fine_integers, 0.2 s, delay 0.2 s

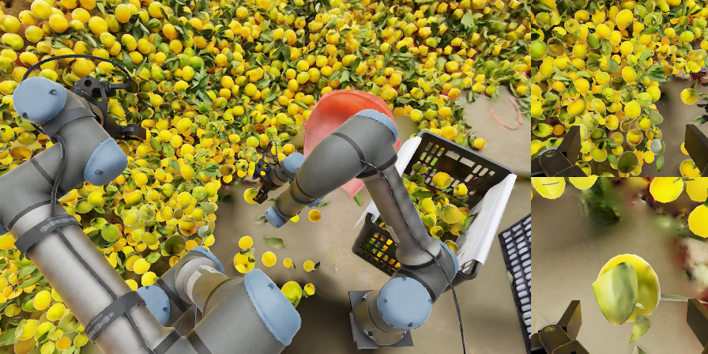R 526 42 79, 16 46 -87, 95 -33 0, 88. L 378 376 609, 47 -2 -88, 0 -100 2, 87. Camera -159 30 1239, 55 -2 -84, -3 -100 0
52604,4227,7937,-22675,-16149,-5936,8755,37779,37639,60861,30278,39,7532,8709

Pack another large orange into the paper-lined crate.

53231,7234,2874,-22660,-16143,-5938,8724,37780,37639,60861,30278,39,7533,8708
